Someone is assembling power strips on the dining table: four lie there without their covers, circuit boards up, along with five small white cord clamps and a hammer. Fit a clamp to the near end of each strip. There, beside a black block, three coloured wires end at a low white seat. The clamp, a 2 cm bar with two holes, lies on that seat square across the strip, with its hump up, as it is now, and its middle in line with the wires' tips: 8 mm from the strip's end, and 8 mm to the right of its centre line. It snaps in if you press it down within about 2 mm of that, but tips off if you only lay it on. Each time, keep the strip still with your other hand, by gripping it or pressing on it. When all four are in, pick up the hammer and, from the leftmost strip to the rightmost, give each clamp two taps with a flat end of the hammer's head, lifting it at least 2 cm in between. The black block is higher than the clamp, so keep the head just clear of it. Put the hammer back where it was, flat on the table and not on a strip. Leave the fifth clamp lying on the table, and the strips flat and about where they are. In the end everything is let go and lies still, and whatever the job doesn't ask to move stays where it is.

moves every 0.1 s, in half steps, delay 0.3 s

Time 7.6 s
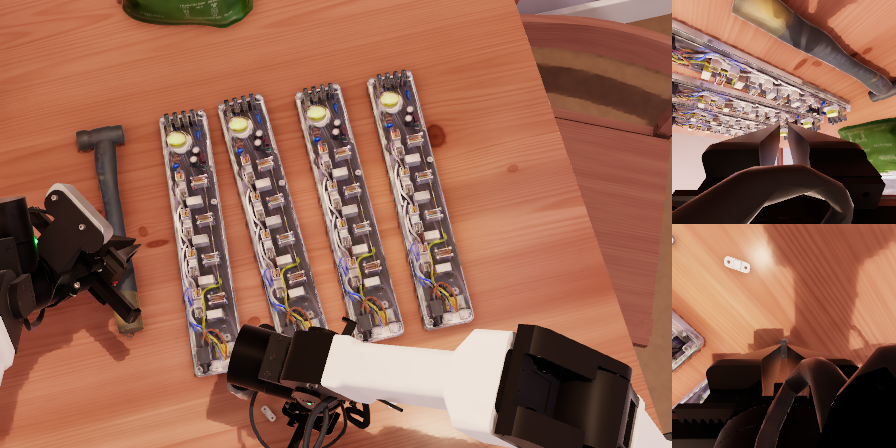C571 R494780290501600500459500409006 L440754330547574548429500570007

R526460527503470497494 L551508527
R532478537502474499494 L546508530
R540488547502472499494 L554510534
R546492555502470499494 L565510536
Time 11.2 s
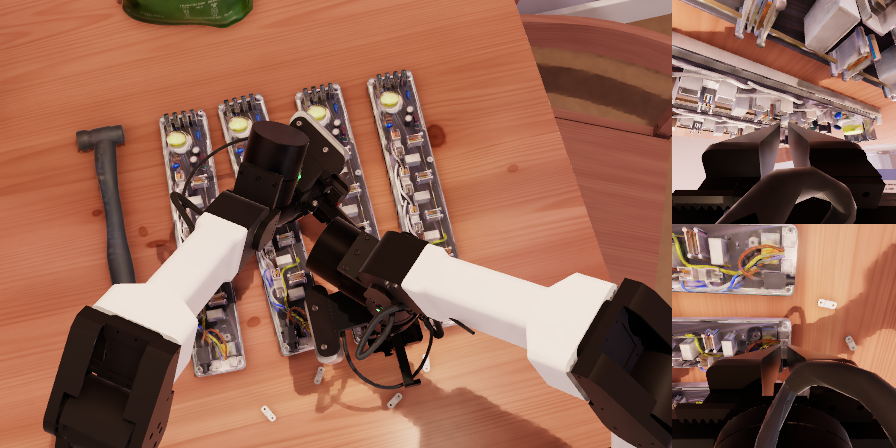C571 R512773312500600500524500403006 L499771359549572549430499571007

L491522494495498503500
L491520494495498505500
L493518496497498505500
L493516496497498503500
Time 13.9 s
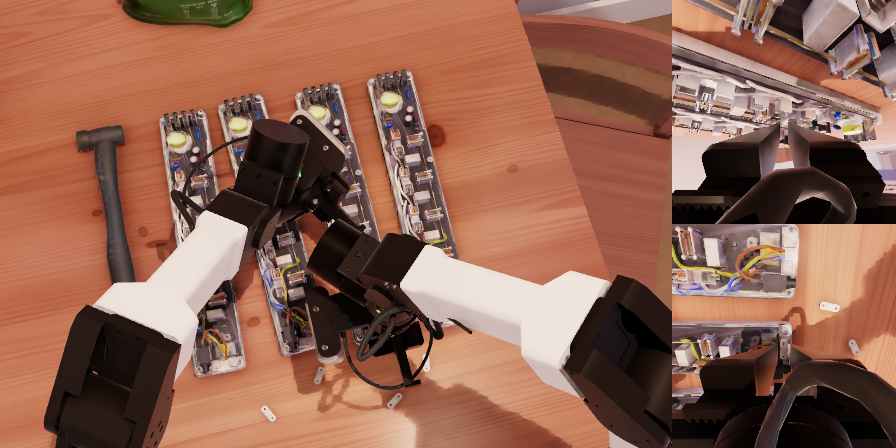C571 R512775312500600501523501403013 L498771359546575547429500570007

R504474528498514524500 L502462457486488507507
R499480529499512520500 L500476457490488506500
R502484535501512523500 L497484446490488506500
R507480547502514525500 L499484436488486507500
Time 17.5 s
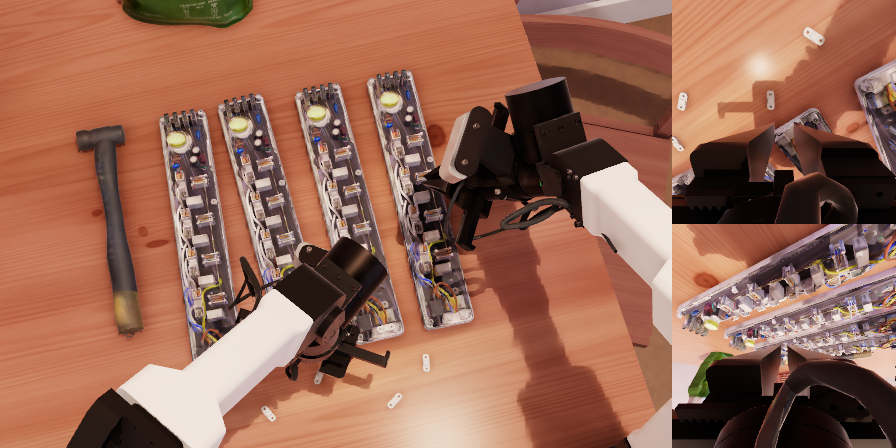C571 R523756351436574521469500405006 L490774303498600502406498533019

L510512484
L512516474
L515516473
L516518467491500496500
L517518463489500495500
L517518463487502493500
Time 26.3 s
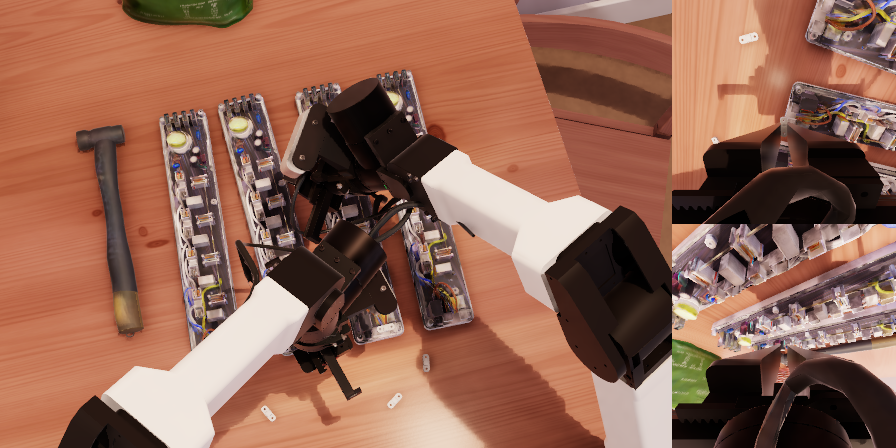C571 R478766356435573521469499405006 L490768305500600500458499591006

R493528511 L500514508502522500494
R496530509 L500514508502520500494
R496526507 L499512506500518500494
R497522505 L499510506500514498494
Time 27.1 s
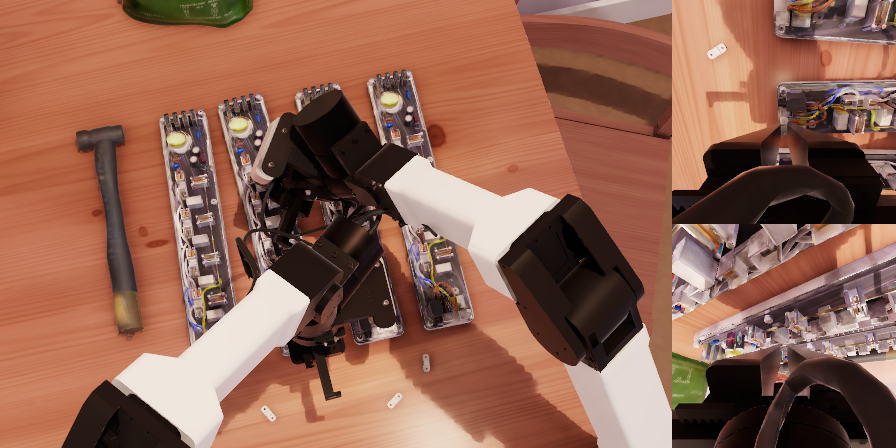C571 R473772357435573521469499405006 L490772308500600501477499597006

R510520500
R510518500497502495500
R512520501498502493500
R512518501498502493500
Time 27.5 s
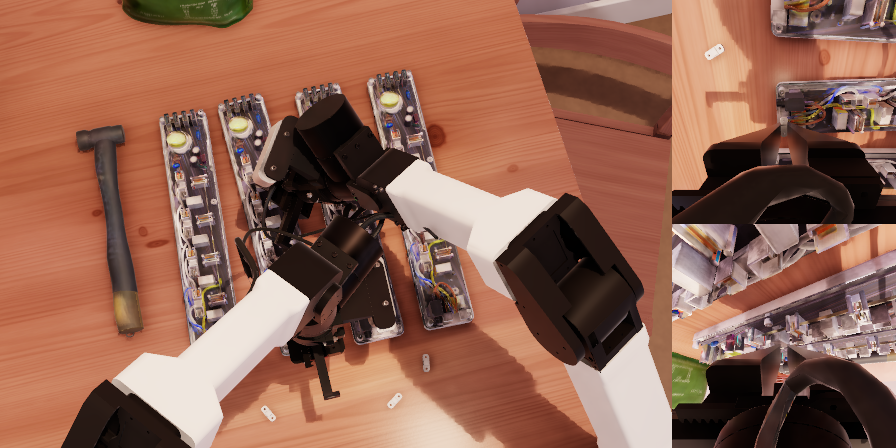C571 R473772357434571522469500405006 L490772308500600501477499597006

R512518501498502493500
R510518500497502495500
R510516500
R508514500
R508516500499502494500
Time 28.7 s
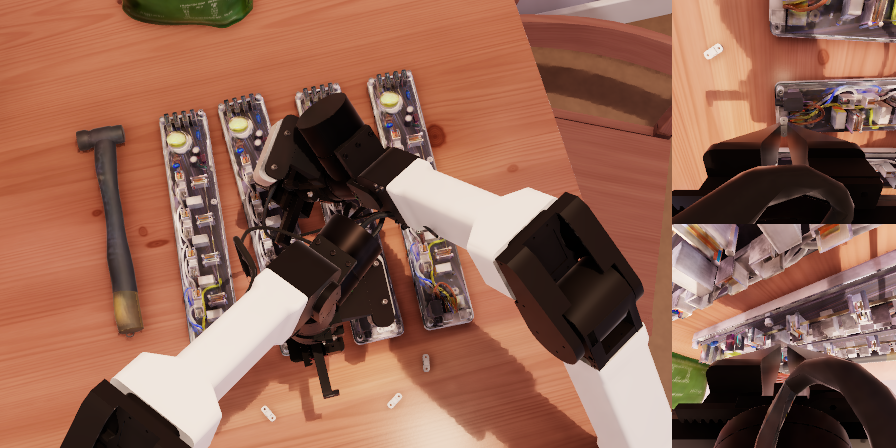C571 R473772357433571522469500405006 L489772308500600501477499597006

R508514500499502494500 L499518498
R510514500498502493500 L499516498
R510514500498504493500 L499510498
R510514500499504496500 L499508498
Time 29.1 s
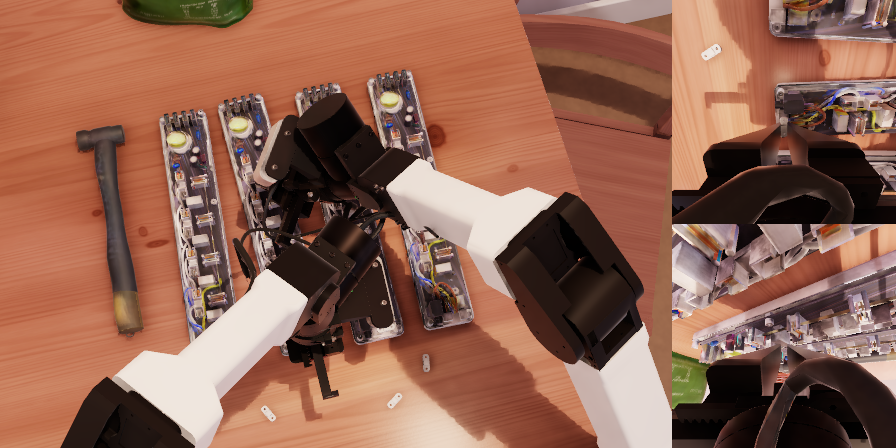C571 R473772357433571522469500405006 L489774308501600501477499597006

R510514500 L499508498
R508514500499502494500 L498506500
R508514500499502494500 L498506500
R510514500499502494500 L498506500
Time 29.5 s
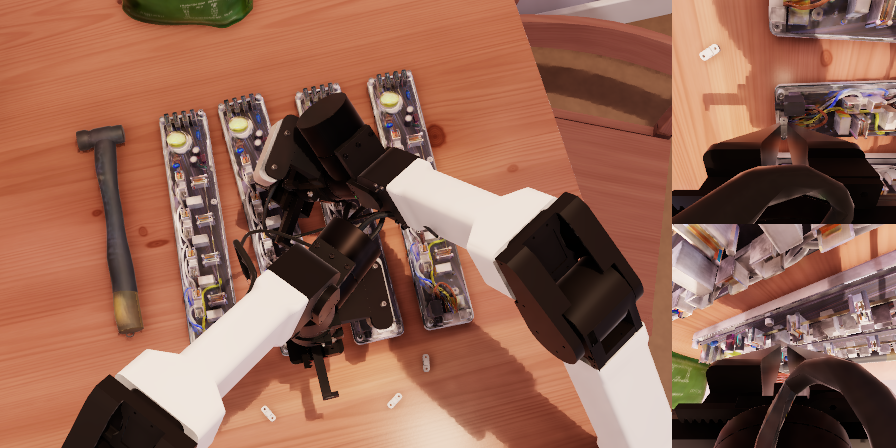C571 R473772357433571522469500405006 L489774308501600501477499597006

R510514500499504494500 L498506500
R508514500499504496500 L498506500
R508514500499504496500 L498502500499500504514
R508514500498502493500 L500498500500500502507
R506504501498502493500 L500498500500500502505
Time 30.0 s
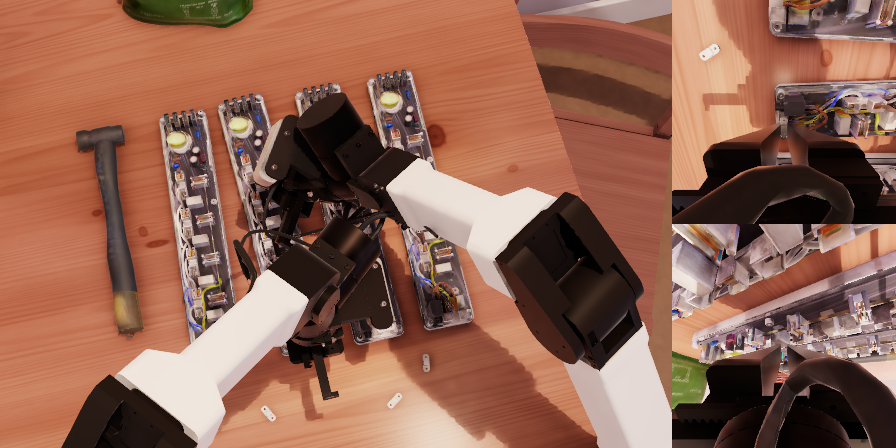C571 R473772357433571522469500405006 L489774308501600501477499597006

R503494503498502493500
R502494500 L498476501506492493500
R500496500 L497452503511486482500
R498496500 L487446519515478473494
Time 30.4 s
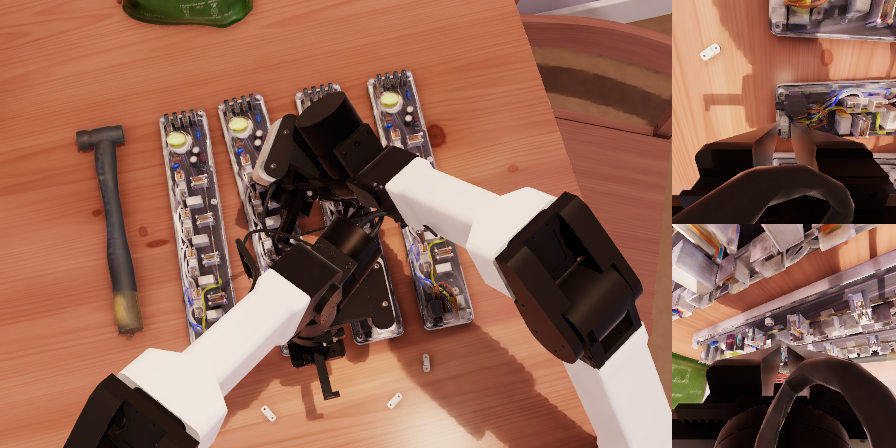C571 R473772357435573521469499405006 L490774308500600500477500597014

R498496500 L474456533517476471494
R499472496503492495500 L460468546517476471500
R501448494505482487500 L455472551518476469500
R508440475506470483513 L454474553518476469500
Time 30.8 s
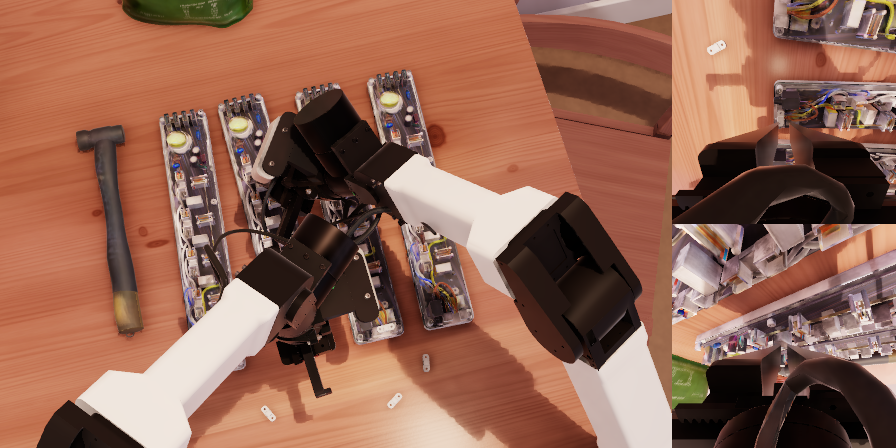C571 R474772357436574521468500405006 L486767310513599509466496594007

R514438460508464483513 L455472551518478469500
R522460442508464485507 L459472550518480469500
R526476434507464487500 L462474546517480471500
R516482450508472492500 L475478535513486479500
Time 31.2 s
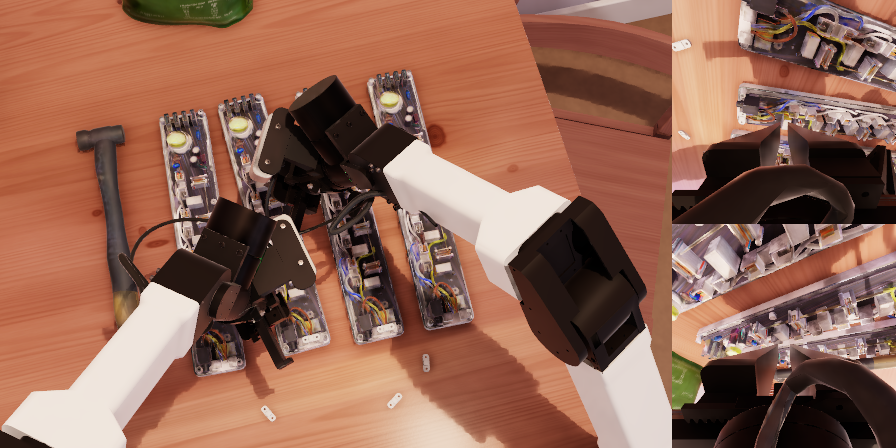C571 R478767354445582514481504402018 L476763319528594522450495587007

R516482452508474494500 L475478535513486479500
R522484444508472492500 L468476539514484477500
R516482450508474494500 L469478536513484481500
R516482450508474494500 L471476536513486479500
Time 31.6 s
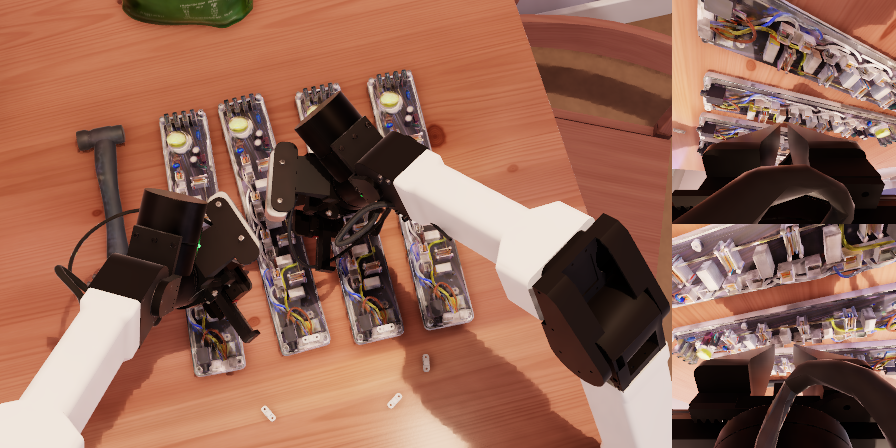C571 R485767343453588507499507400018 L469760326538586533440496580007

R522484446508472492500 L468474539514484477500
R516484452506476493500 L469476536513484481500
R516486450506474493500 L487482519509492488500
R522488444506472491500 L502488509505498495500
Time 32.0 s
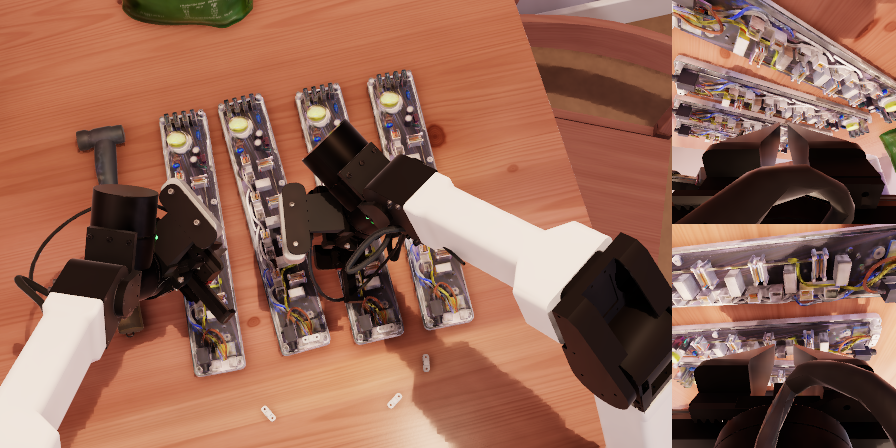C571 R492767332462593502516509402018 L461757332545578543431499573007

R516486450505476495500 L503490505
R516486452505476495500 L501492504
R520488445506472493500 L503492503
R514486450506476493500 L503492503
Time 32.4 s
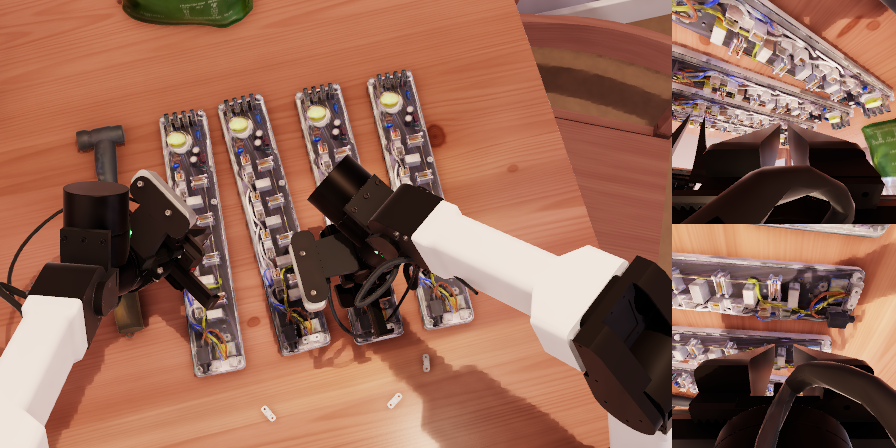C571 R498768322472596499531508405018 L460756335546575547429500570007

R516488450506476493500 L501494502
R522490444504474491500
R519490449503476495500
R515496454503476495500
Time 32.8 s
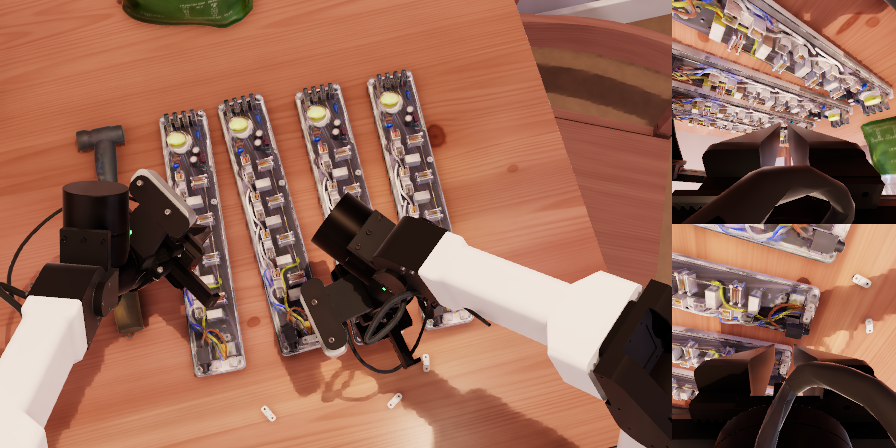C571 R504768312481598498546507411018 L460755335547575548429500570007

R512502458504476493500
R510504459503478495500
R499498477502488500500
R493502486501490502500
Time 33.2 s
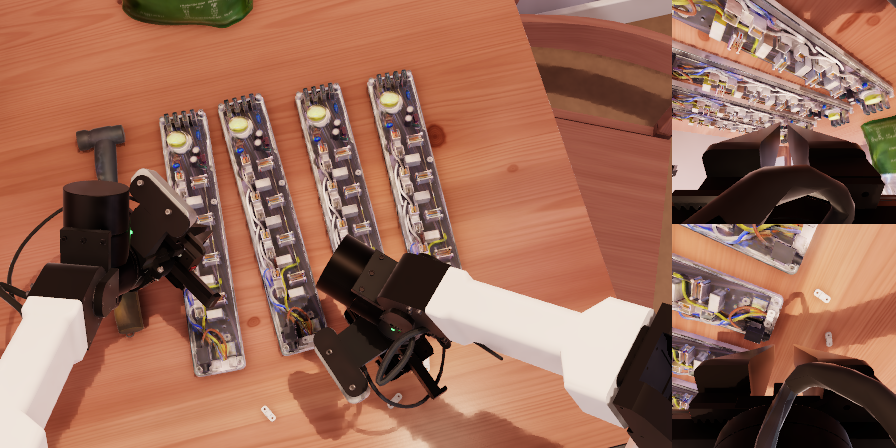C571 R510770303492600498559503420018 L460755335547574548429499570007

R493508488501488502500
R491510487500488502500
R486506490501490504500
R486504490501490504500
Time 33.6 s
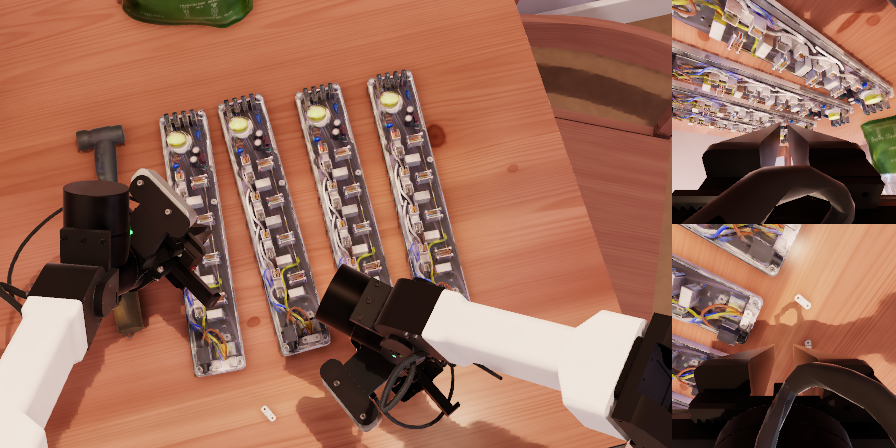C571 R513773299499600499566500425018 L460755335547574548429499570007

R486504490501492504500
R488504491499492504500
R488504491499492504500
R485500492501494506500
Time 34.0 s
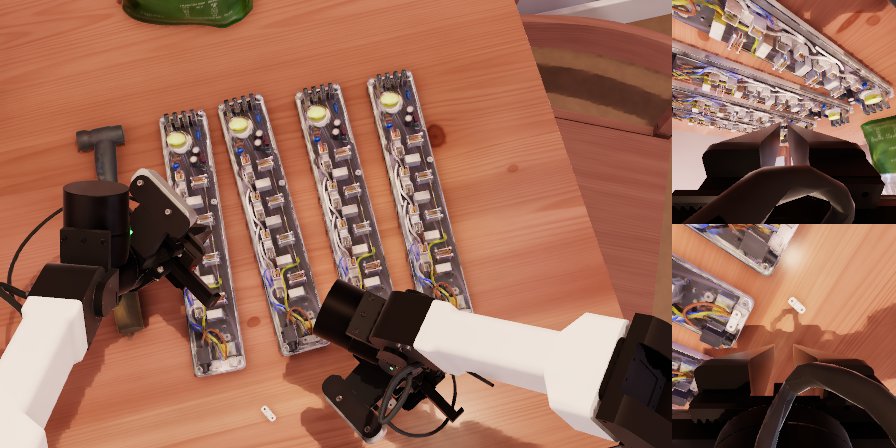C571 R514776298502600500569499428018 L460755335547574548429499570007

R483496494500496508500
R482492498500498510500
R482492498498498510500
R482490498498498508500
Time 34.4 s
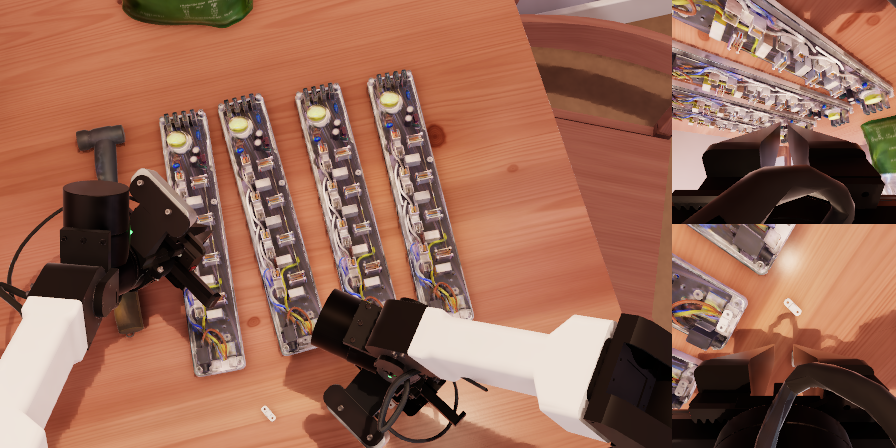C571 R515778297504600501572498430018 L460755335547574548429499570007

R482490498498498510500
R486492497498500508500
R491496496
R495498497
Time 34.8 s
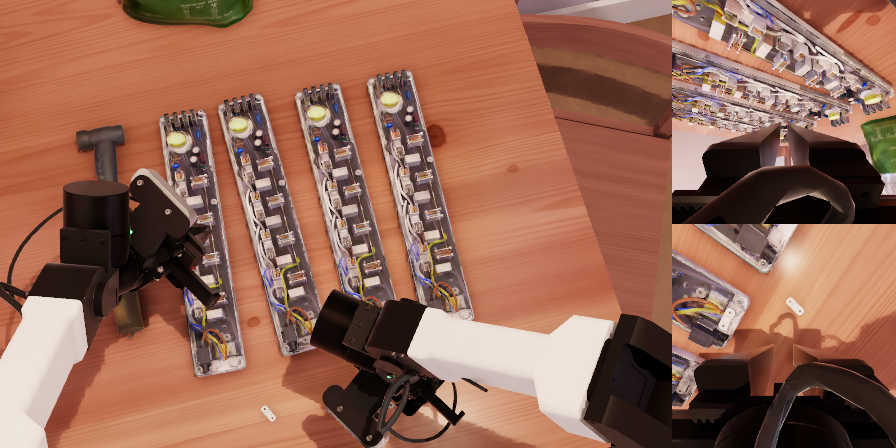C571 R514777297502600501572499431018 L460755335547574548429499570007

R497498497
hold
hold
hold
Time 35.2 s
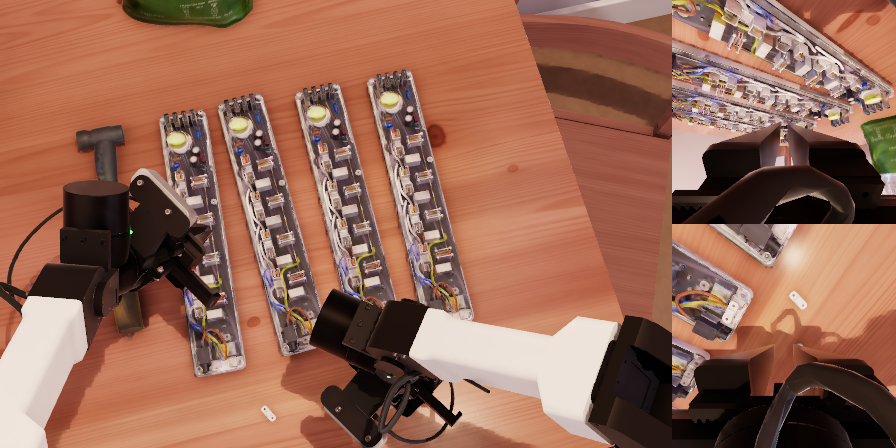C571 R513777296500600500572500431018 L460755335547574548429499570007

hold
R502504490
R505508481
R505510479
R503506486
R502506490
R502510490
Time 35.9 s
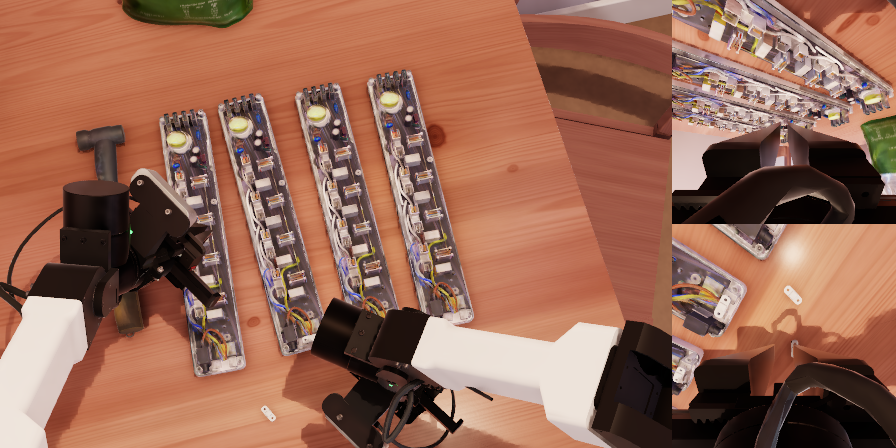C571 R513778293500600500573500431018 L460755335546574548429499570007

R503512488
R501514494
R503516497
R502512499
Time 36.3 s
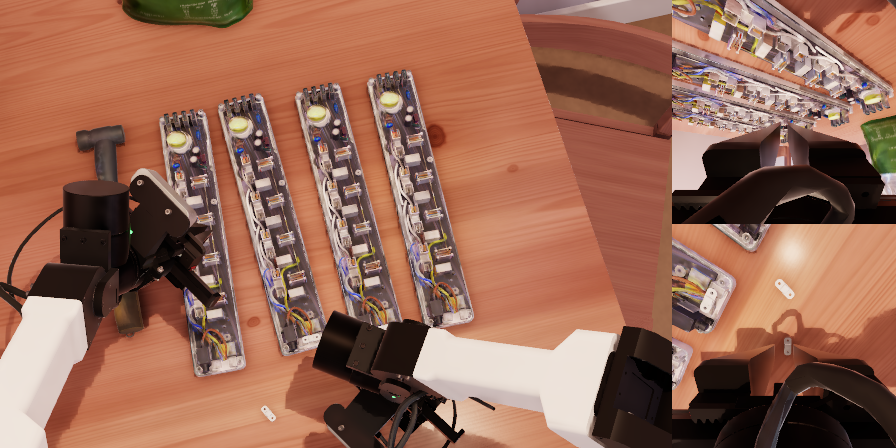C571 R513779291500600500572500431018 L460755335546574548429499570007

R502506500
hold
R502502500500500500495
R502502500500500498495
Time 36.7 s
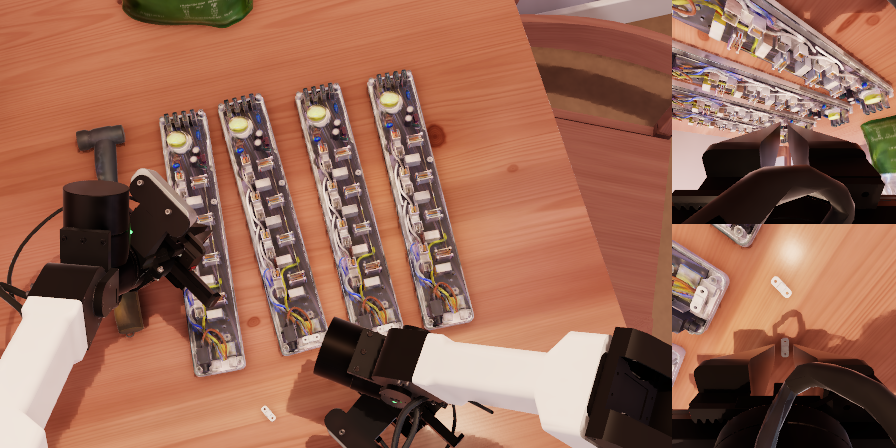C571 R513781291499600500572501431018 L460755335546574548429499570007

hold
hold
hold
hold
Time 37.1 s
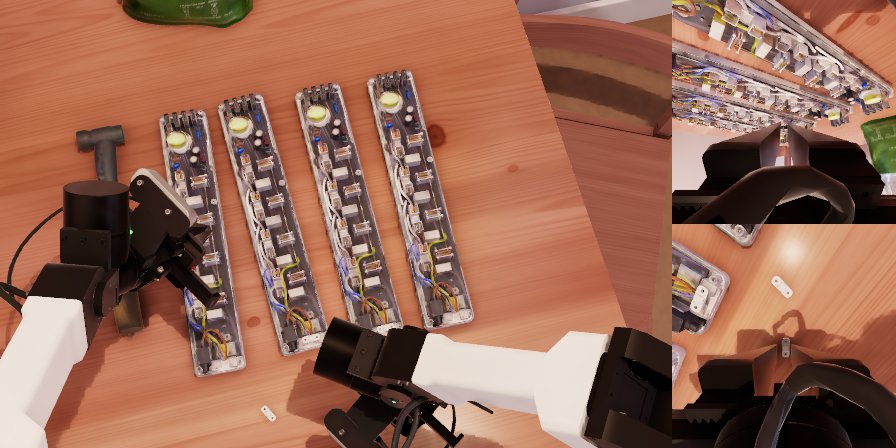C571 R513781291499600500572501431014 L460755335546574548429499570007

R502500500500500500485
R502500500500500500485
R502500500500500500494
R502500500500500500494
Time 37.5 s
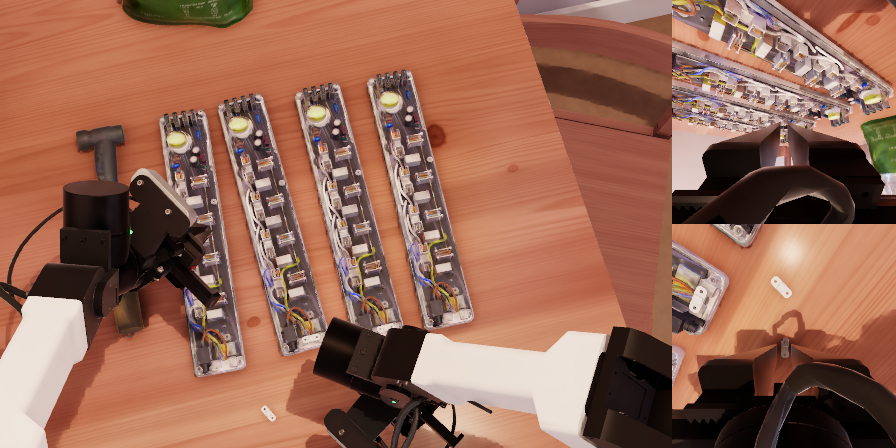C571 R513781291500600500572500431006 L460755335546574548429499570007

R500500500500500500494
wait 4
R500474500500510500494
R500446500500518500494
R509436513500528500494 L526502512
R521444522499532498494 L554506525
R523458522499526498494 L555508526
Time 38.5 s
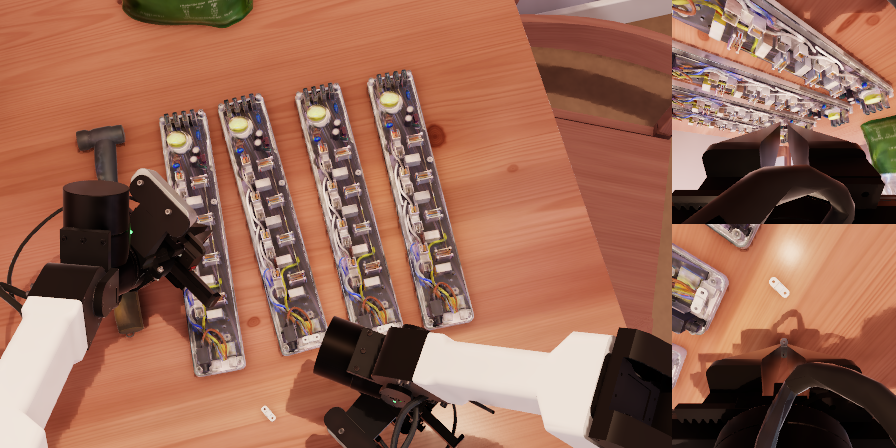C571 R513776291499600500569501427006 L460755335546574548429499570007

R529478532500524498494 L551508527
R536492546500524500494 L556508532
R542496556500526500494 L566510533500498498500
R526498535500516500494 L542508521
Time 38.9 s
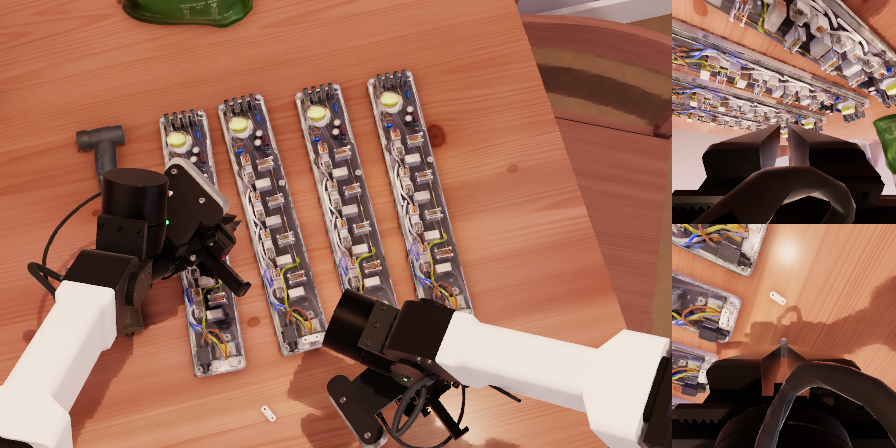C571 R517768296500600500555500417006 L470756340547574548429499571007

R526498535500514500494 L540508522
R534498545500518500494 L552508531
R542498556500524500494 L568512533
R526500535500514500494 L542510521
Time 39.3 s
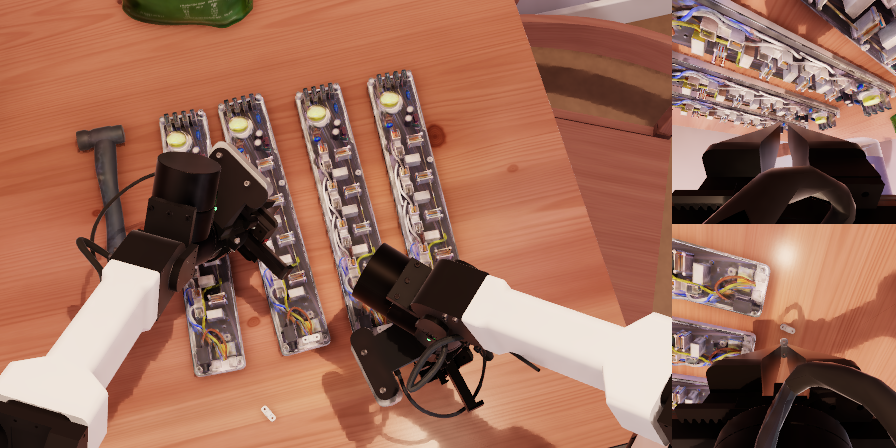C571 R524768305500600500542500409006 L480757345547574548429499570007

R517514525500514500494 L538512520
R515528524500518500494 L549512528
R518536529502524500494 L567514529500500500500
R509522521501518502494 L543514517
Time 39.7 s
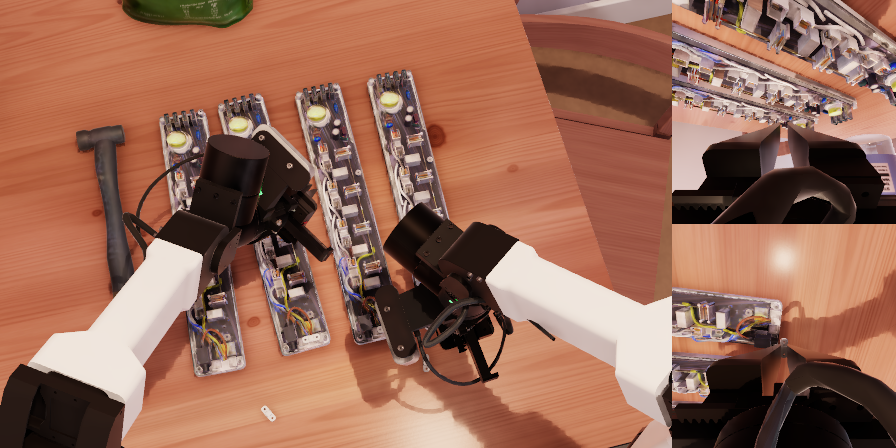C571 R530768312501600500531500405006 L490758350547573549429499570007

R501508513501508502494 L539514518
R497502505 L549512528
R495500503 L565516530
R497500503 L544516515
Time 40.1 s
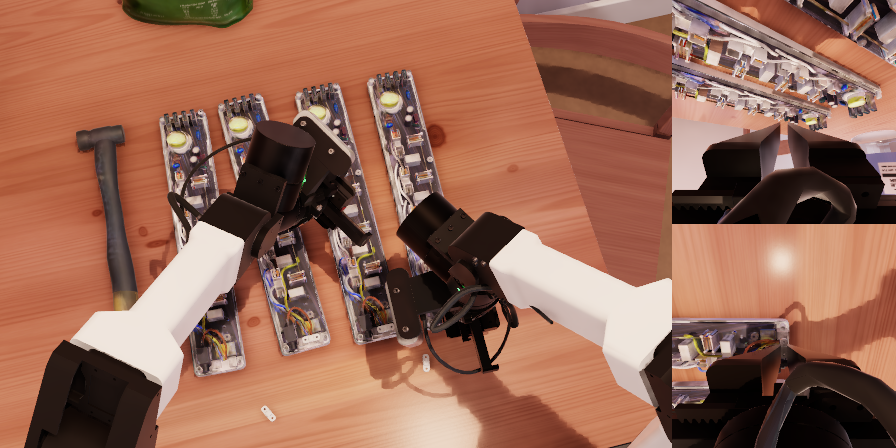C571 R533773316501600500521500402006 L501759355548573549429499571007

L537522517
L543524527
L550528524
L540526514
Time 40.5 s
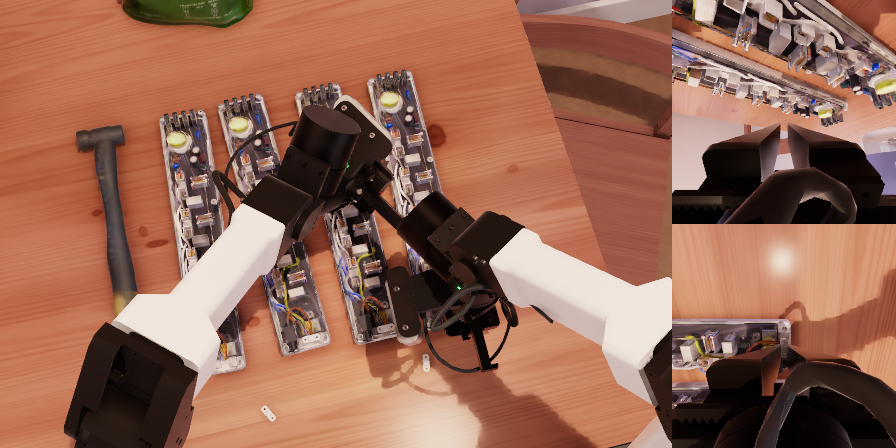C571 R533773316501600500520500402006 L513761361548572550429498570007

L520532509
L504538507
L501542506
L502532507
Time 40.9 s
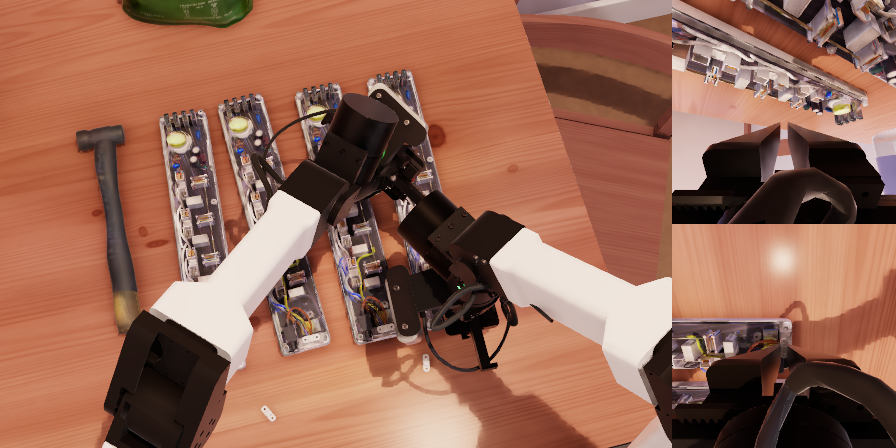C571 R533773316500600500520500402006 L521765364548573549429499571007

L504524507
L503518505
L498518501
L494520499
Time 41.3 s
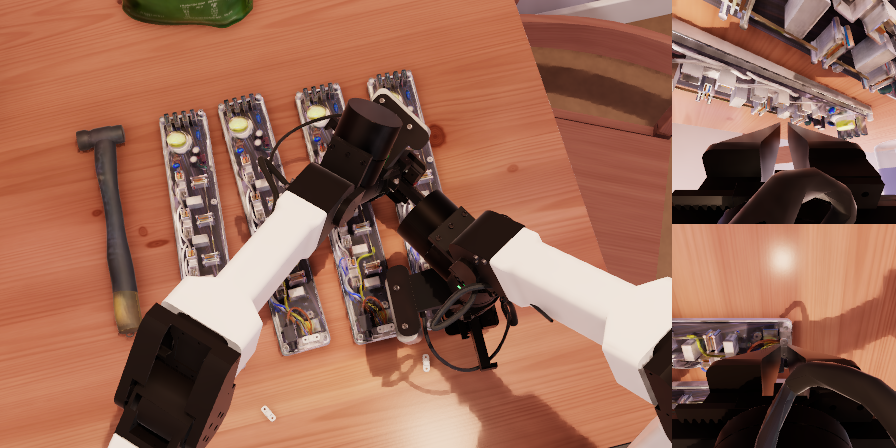C571 R533773316500600500520500402006 L521769365547574549429499571007

L495524497
L495520497
L493520494
L493518494
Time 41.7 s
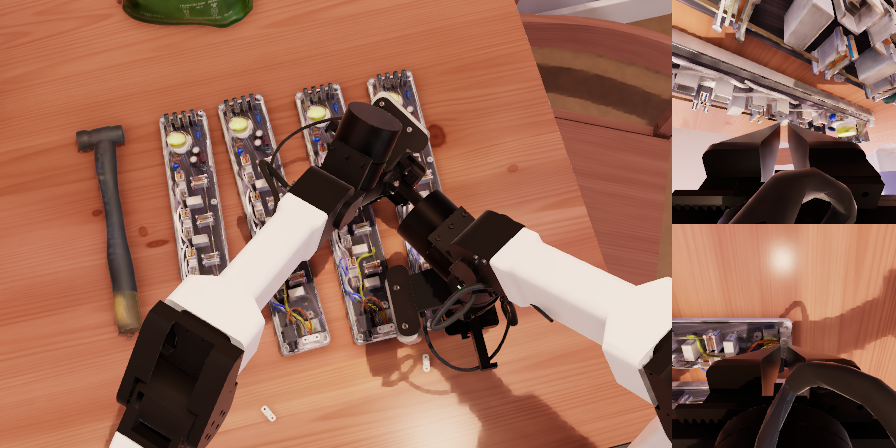C571 R533773316500600500520500402006 L521771365548573549429499570007

L495518495
L495520495
L493518494
L493520494
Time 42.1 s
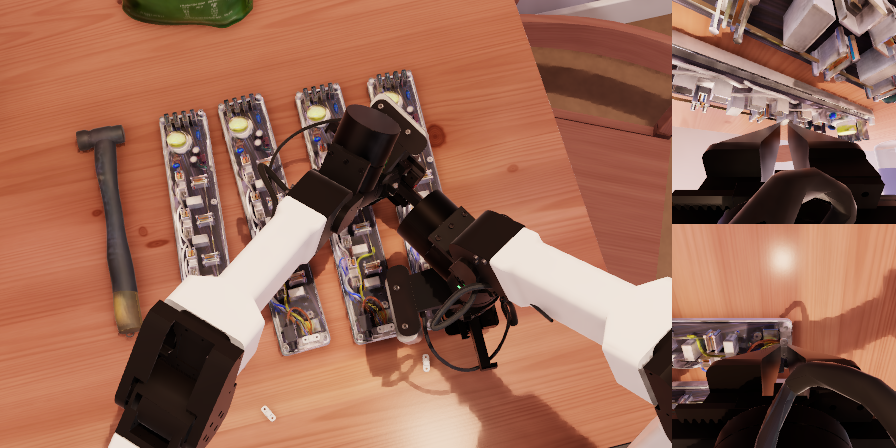C571 R533773316500600500520500402006 L521771365548572550429498570007

L495518495
L495516495
L495516495
L495514497
L497512497
L497512497
L497512497
R498500500 L497512497
R499502498 L497510497
R499508498 L497510497
R499512498 L495512497
R500516498 L495512497
R500516498 L495512497
